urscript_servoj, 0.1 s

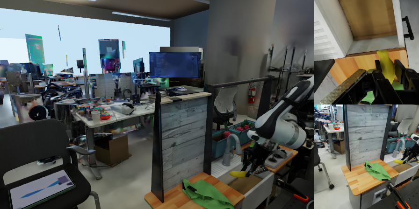R joints -59 51 30 -126 3 174 -120, 516 -178 93, 27 28 -92, -95 24 -21, 24. Camera 115 603 636, 81 -53 -25, -54 -84 0
servoj([-1.0224, 0.8863, 0.5293, -2.1935, 0.0610, 3.0453, -2.0985])
rq_move(184)

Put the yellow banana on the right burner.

servoj([-1.1966, 0.8879, 0.6160, -2.2707, 0.1374, 3.1390, -2.0685])
rq_move(254)
